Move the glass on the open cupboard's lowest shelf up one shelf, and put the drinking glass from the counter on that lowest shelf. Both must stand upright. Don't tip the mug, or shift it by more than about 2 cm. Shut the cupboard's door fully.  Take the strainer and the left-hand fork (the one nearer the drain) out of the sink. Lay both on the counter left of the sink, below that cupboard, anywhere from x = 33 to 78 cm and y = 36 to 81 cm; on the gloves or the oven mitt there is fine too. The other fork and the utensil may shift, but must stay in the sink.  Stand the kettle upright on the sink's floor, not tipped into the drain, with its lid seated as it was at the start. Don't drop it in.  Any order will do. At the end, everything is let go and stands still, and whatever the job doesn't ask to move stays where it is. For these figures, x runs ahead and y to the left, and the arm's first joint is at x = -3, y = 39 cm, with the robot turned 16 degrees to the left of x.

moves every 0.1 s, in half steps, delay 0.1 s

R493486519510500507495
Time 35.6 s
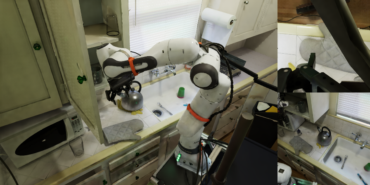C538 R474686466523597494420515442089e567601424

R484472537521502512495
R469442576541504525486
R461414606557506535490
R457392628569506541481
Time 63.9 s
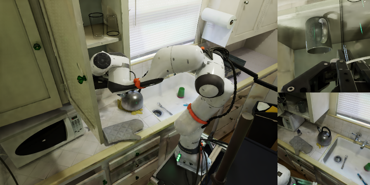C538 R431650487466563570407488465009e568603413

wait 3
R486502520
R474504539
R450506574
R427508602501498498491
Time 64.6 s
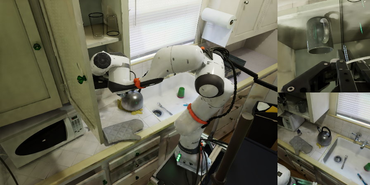C538 R431650489467563570407489466009e567603415

R406510623
R391512631
R389512621
R392510610
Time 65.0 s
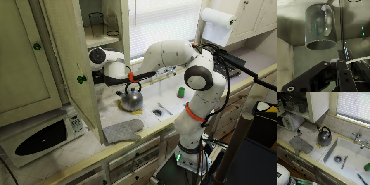C538 R425652504469563571406491467009e559602425

R411516581
R429520558
R449526535
R463528520
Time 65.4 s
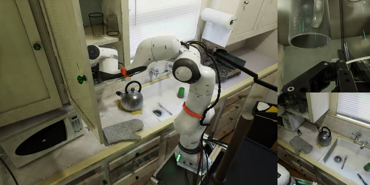C538 R416655515468564570407491465009e551604437

R471518510
R475508505
R476504504
R478504505
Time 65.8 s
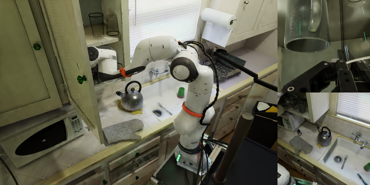C538 R414657517468564570407492465009e549605440

R479504505500500504525
R479504507500502504525
R481504506500500504525
R486508506499500502515
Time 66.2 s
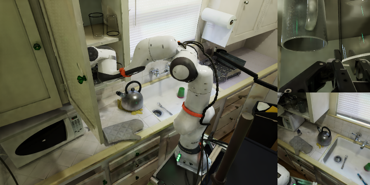C538 R412656517467563571407490465028e548605441

R493512505498500499506
R498510504
R502504501
R504500497
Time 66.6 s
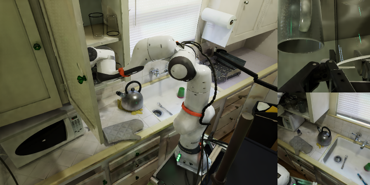C538 R411658518467563570407489465034e547606442

R504498497
R505498498
R505498498
R507498499
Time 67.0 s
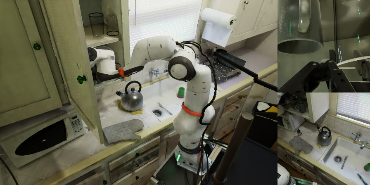C538 R411658517467563570407489465034e547605442

R507498499
R507500499
R511482492
R514464485
R518446473
R523434462
R542444434
R558458410
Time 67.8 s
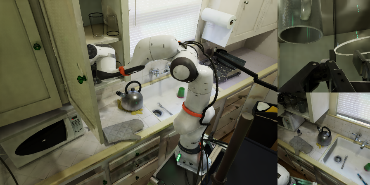C538 R412651515466562571407489465034e549604438

R574474391
R588486381
R590494390
R586496407
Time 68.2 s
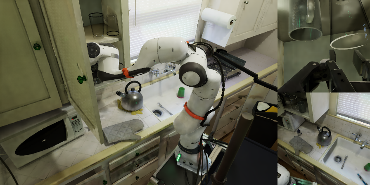C538 R420645498466562570407489465034e558602426

R571500433
R557502452
R540504473
R527506486
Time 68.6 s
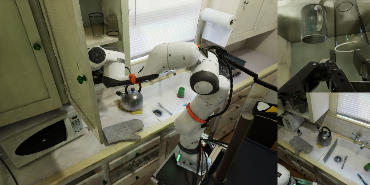C538 R427643490467561572407490465034e564602417

R517506493
R512508495
R510506494494498499500
R507504495
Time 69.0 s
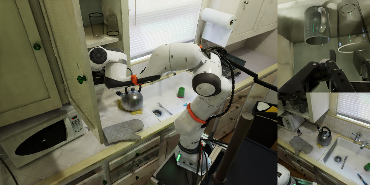C538 R429644489468562571406490466034e566602415

R504500496
R502500496
hold
hold
